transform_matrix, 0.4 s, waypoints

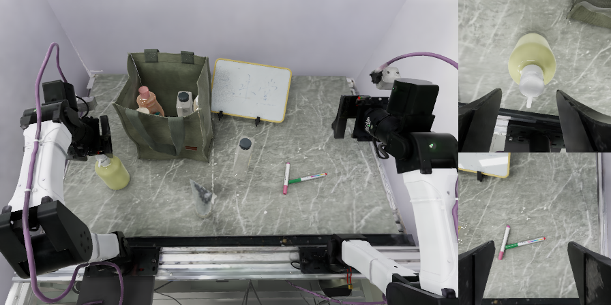R 280 -301 319, 82 2 -57, 2 -100 0, 88. L 265 378 181, 38 7 -92, 18 -98 0, 67. Camera -126 34 852, 51 -4 -86, -1 -100 4
right matrix: 0.573 0.017 0.819 0.280 0.008 -1.000 0.015 -0.301 0.820 -0.002 -0.573 0.319; gripper: 0.088
left matrix: 0.909 0.178 0.377 0.265 0.165 -0.984 0.066 0.378 0.382 0.002 -0.924 0.181; gripper: 0.067

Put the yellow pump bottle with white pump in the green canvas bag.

right matrix: 0.572 0.018 0.820 0.280 0.008 -1.000 0.017 -0.301 0.820 -0.004 -0.572 0.320
left matrix: 0.892 0.220 0.394 0.268 0.202 -0.976 0.087 0.376 0.404 0.002 -0.915 0.146
